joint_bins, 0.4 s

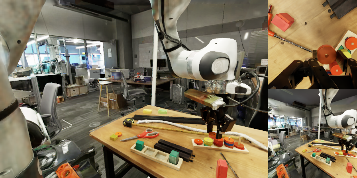R joints -8 31 -5 -115 5 148 8, 596 -135 110, 2 0 -100, 42 91 1, 36. Camera 65 -299 395, 62 76 -21, 77 -64 -3

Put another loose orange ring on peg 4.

127 156 127 178 131 105 146 0
